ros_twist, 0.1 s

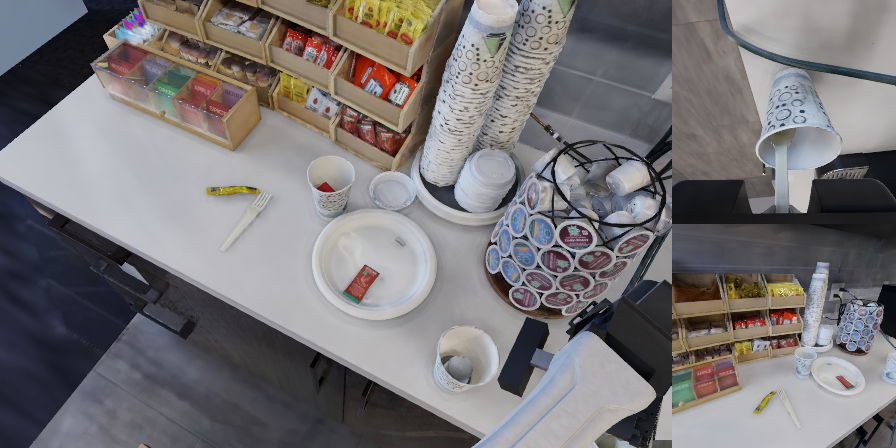R 398 -282 174, 3 -45 -89, 100 -5 5, 9. Camera 150 -8 769, 46 28 -85, 51 -86 0

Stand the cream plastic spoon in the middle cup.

twist: {linear: {x: 0.011, y: 0.000, z: -0.043}, angular: {x: -0.04, y: 0.00, z: 0.02}}
gripper: {position: 0.003}
